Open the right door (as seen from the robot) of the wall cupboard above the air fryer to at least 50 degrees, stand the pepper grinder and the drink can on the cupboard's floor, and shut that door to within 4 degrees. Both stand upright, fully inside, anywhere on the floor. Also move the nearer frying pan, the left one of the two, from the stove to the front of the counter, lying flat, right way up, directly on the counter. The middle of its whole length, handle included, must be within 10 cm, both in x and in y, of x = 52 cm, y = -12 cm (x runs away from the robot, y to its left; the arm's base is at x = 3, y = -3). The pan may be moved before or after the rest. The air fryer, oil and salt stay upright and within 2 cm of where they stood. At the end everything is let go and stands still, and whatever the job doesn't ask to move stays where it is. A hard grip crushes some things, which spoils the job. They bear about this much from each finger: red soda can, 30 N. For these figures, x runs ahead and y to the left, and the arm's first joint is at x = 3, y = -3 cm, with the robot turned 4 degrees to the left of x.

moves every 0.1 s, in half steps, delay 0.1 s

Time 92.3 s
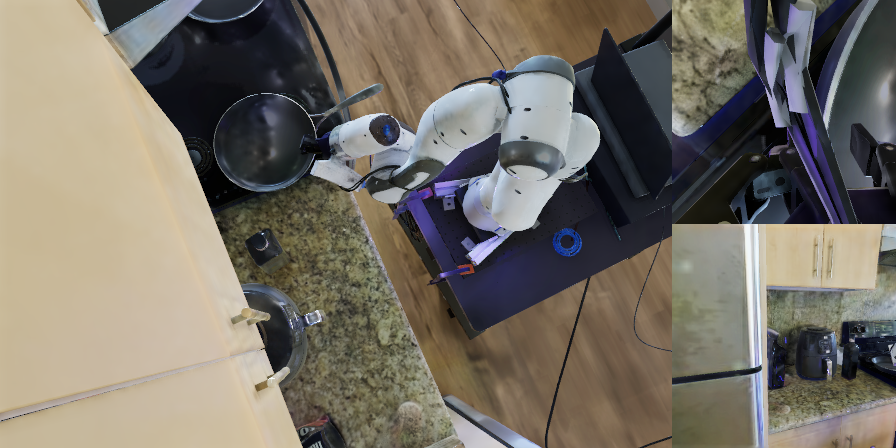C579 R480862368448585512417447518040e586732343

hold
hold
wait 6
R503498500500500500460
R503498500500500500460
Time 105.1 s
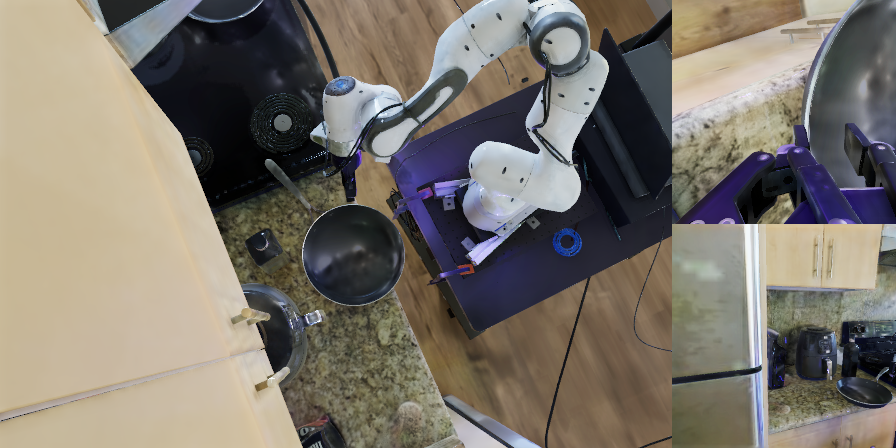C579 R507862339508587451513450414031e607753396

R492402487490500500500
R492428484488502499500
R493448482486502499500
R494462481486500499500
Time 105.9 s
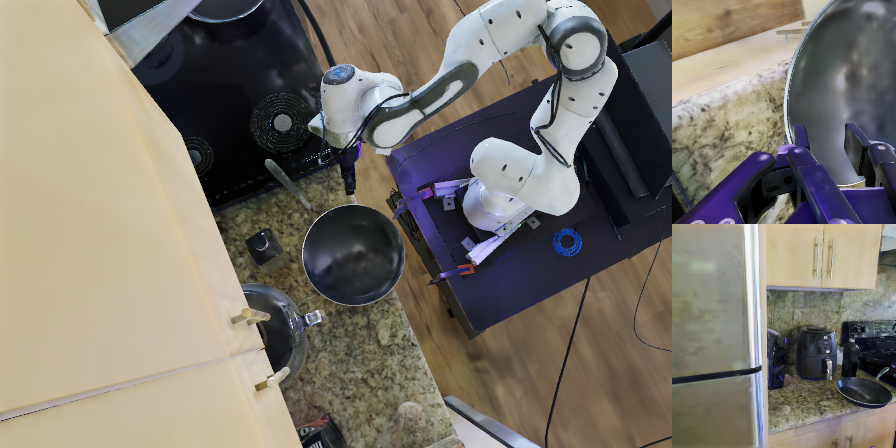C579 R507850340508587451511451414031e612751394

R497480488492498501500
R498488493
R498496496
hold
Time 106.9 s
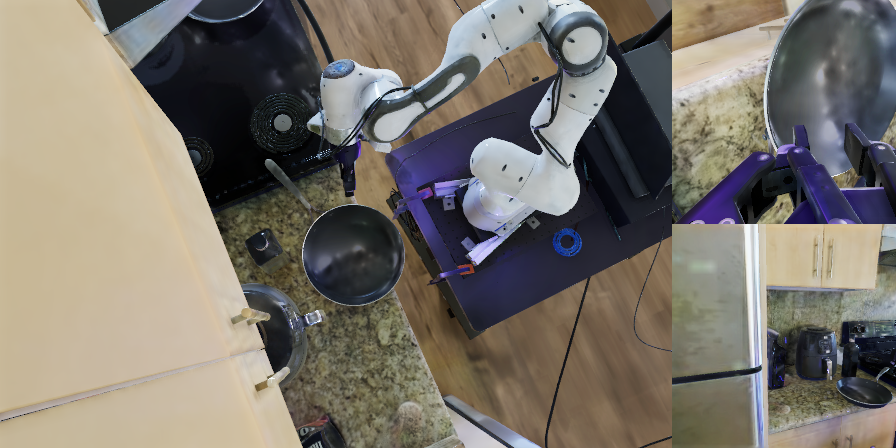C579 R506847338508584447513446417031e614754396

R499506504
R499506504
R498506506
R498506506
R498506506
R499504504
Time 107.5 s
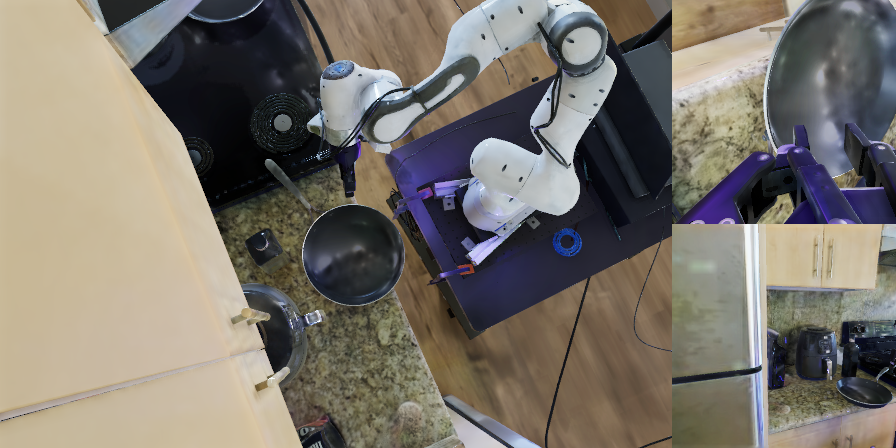C579 R506847338508584447512447416031e613753396

R498502503
hold
hold
hold
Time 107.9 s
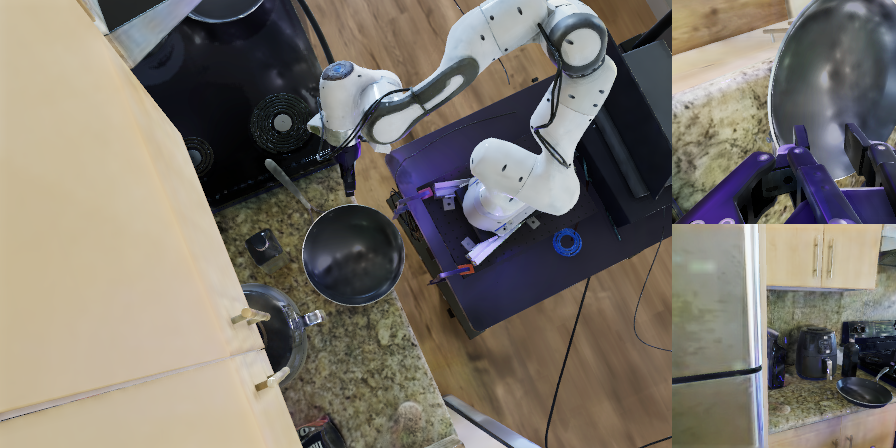C579 R506848339509585448512447416031e613753395

hold
hold
hold
hold
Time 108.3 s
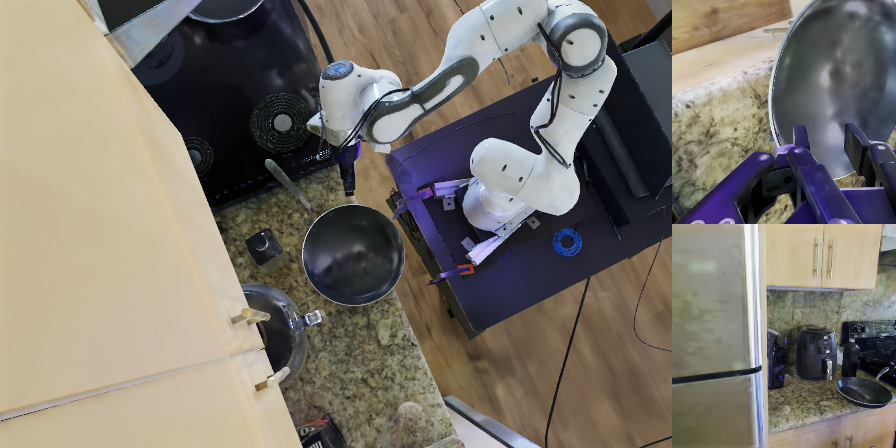C579 R506848339508585448512447416031e613753395

done
